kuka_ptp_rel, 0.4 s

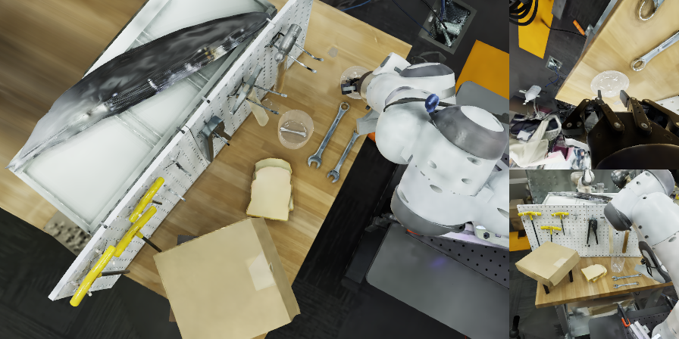R joints 39 53 -51 -149 -34 209 89, 435 -153 39, 28 -34 -90, 77 64 0, 47. Camera 461 383 1410, 7 -14 -99, -88 -48 0

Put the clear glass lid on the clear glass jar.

PTP_REL {A1 -0.40, A2 -0.36, A3 0.49, A4 -0.13, A5 0.88, A6 -0.16, A7 -1.04}
